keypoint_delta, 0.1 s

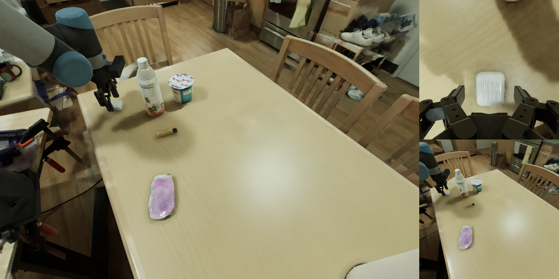R -360 500 587, 0 100 0, 6 0 -100, 72. Camera 530, 0 78 63, 100 0 0

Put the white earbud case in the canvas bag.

R500507499501500504500500495
